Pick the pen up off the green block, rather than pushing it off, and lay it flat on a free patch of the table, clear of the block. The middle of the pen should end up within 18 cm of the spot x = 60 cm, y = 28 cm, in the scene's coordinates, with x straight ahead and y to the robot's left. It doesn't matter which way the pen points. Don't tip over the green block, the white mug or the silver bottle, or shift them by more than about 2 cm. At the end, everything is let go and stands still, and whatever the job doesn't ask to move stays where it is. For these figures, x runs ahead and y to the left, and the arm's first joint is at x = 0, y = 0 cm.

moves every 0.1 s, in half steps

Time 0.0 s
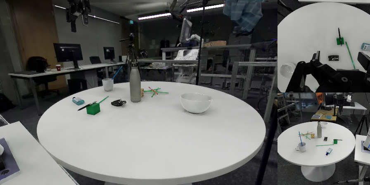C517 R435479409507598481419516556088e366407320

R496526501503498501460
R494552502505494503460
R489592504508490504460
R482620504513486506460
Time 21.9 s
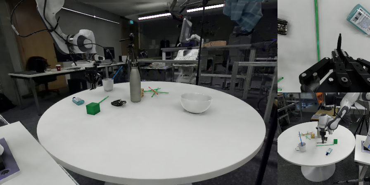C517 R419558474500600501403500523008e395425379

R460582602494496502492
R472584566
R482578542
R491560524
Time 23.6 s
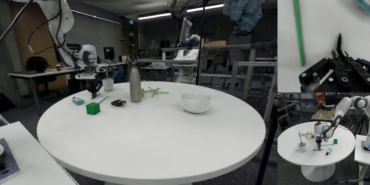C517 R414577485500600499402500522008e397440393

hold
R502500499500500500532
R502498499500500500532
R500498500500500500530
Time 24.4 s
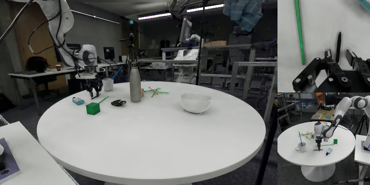C517 R415576486500600499402500522040e397439392

R498404494
R496374489
R492354482
R489368479
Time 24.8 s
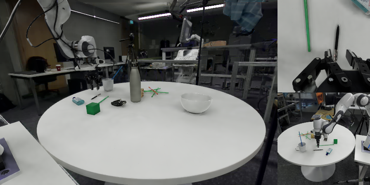C517 R416561488502600501402502522040e395434388

R485388475496500506500
R485430473496500508500
R484466472496500508500
R484488472494500508500
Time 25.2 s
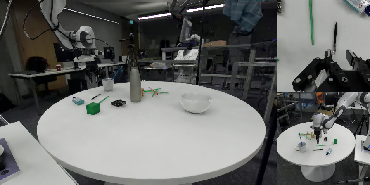C517 R417550488503600501402503522040e394428384

R484498472494500508500
R484496472494500508500
R485496475496500508500
R487494479498498507500
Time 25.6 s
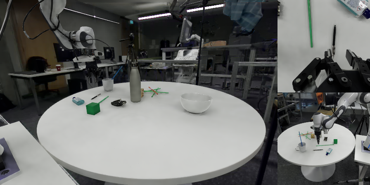C517 R415551486501600500403501522040e394428383

R490490484
R494490489
R497492492
R499496498
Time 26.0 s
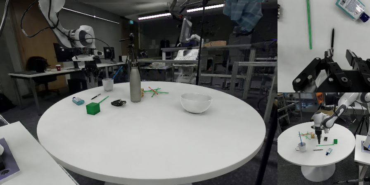C517 R414549485499600499402500521040e394427382

hold
R501504502
R501504504
R501504504
R501502504
R501502504
R501502504
R501502504
R501502504
R501502504
R501502504
R501502504
R501502504
R501502504
R501502504
R501502504
R501502504
R501502504
R501502504
R502502506
R502502506
R501500504
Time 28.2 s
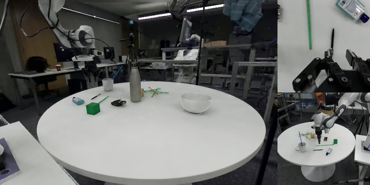C517 R414550484499600499402499521040e394427382

hold
hold
hold
hold
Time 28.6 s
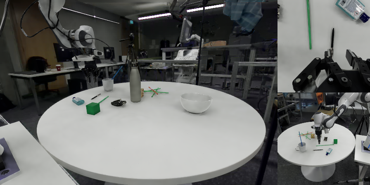C517 R414550485499600499402499521040e394427382

done
